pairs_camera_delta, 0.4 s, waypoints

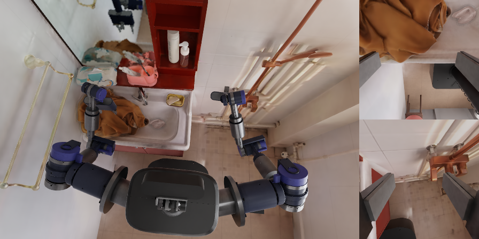R 290 -153 1241, 24 -19 95, 96 16 -21, 57. L -454 -47 1255, 0 35 94, 100 8 -3, 90. Camera 1198, 1 -33 -94

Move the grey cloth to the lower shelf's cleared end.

R: position x=+1 y=+1 z=+0 rotation rx=-0.3 ry=+0.0 rz=+0.0 grip=-1 | L: position x=+6 y=-2 z=+9 rotation rx=+0.1 ry=-1.0 rz=-1.6
